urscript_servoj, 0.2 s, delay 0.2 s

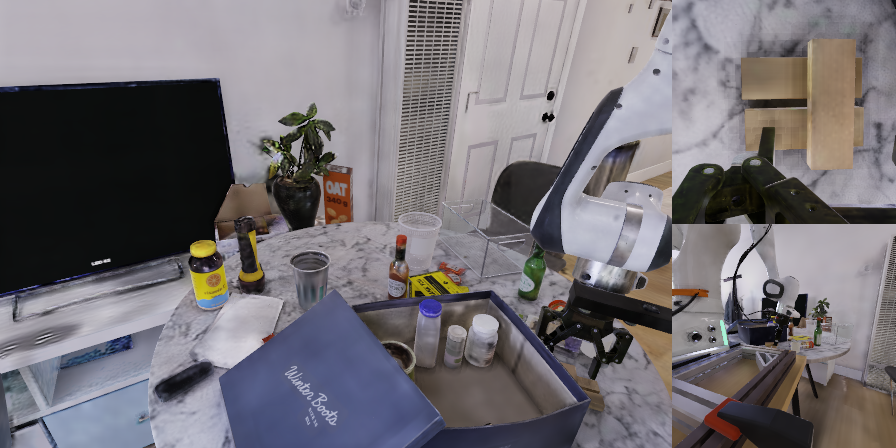R joints 12 23 -24 -151 67 153 -11, 324 -84 35, -3 28 -96, 91 40 8, 72. Camera 254 579 577, 65 -62 -43, -69 -72 0
servoj([0.2039, 0.3951, -0.4240, -2.6428, 1.1621, 2.6758, -0.1925])
rq_move(46)

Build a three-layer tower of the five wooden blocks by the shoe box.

servoj([0.2954, 0.1009, -0.6012, -2.7613, 0.7224, 2.6194, 0.1217])
rq_move(0)
